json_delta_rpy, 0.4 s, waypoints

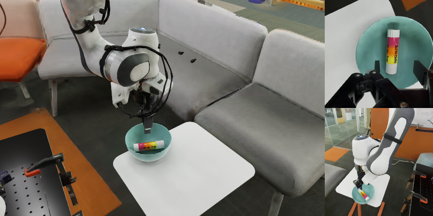R 510 145 137, -2 1 -100, 33 94 0, 57. Camera 210 -475 744, 40 68 -61, 86 -51 0

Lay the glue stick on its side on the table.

{"arm": {"position": {"x": 10.7, "y": 5.4, "z": -19.8}, "rotation": {"roll": -0.2, "pitch": -0.9, "yaw": -1.3}, "grip": 0.66}}
